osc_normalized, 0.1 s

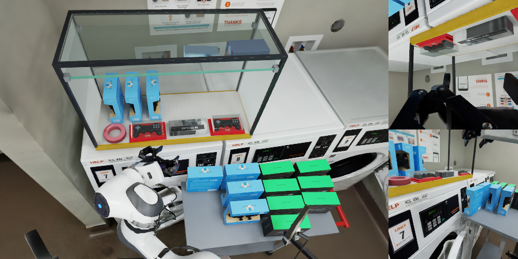R 465 5 227, 72 -49 -48, 57 82 2, 71. Camera 4 -12 1028, 58 -8 -81, -5 -100 7

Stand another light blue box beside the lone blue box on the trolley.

[0.065, 0.006, 0.012, 0.009, 0.001, 0.063, -0.61]
